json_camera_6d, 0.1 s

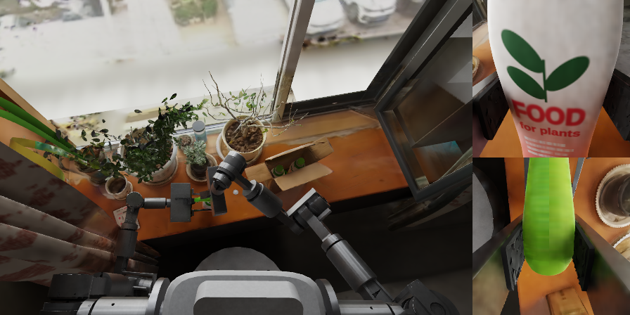R -95 159 1121, -17 29 94, -18 -95 26, 28. L -115 199 1237, 96 3 29, 6 95 -30, 57. Camera 1309, 1 -42 -91
{"right": {"position": [-0.095, 0.159, 1.121], "rotation": [-0.969, 0.129, -0.213, -0.183, -0.948, 0.259], "gripper": 0.028}, "left": {"position": [-0.115, 0.199, 1.237], "rotation": [0.284, -0.301, -0.910, 0.058, 0.953, -0.297], "gripper": 0.057}}

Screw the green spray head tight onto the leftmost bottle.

{"right": {"position": [-0.095, 0.160, 1.122], "rotation": [-0.979, -0.158, -0.125, 0.113, -0.944, 0.311], "gripper": 0.000}, "left": {"position": [-0.115, 0.199, 1.236], "rotation": [0.274, -0.291, -0.916, 0.054, 0.956, -0.288], "gripper": 0.018}}
